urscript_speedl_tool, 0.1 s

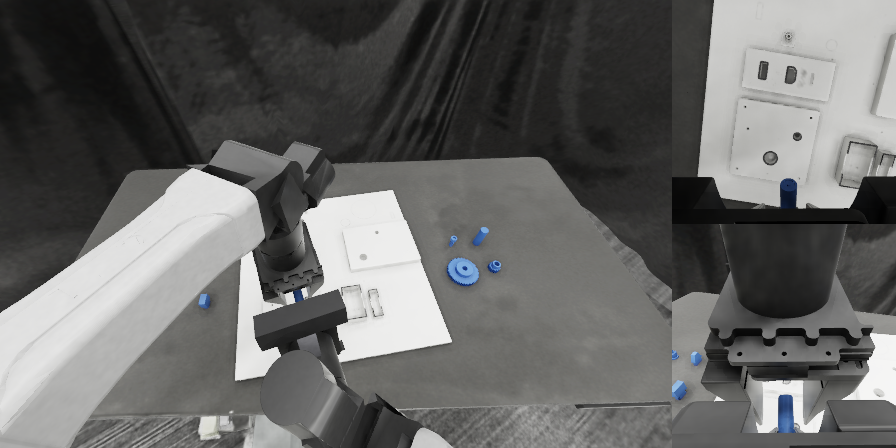R -62 441 164, -30 27 91, 95 0 32, 11. L -69 425 180, -7 98 17, 95 1 33, 35. Camera 544, -2 79 61, 100 2 0

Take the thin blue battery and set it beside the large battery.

speedl(in_tool([0.000, 0.000, 0.000, 0.00, 0.00, 0.00]), a=5) # right
rq_move(255) # right
speedl(in_tool([0.003, 0.002, 0.020, -0.03, 0.02, 0.01]), a=5) # left
rq_move(132) # left
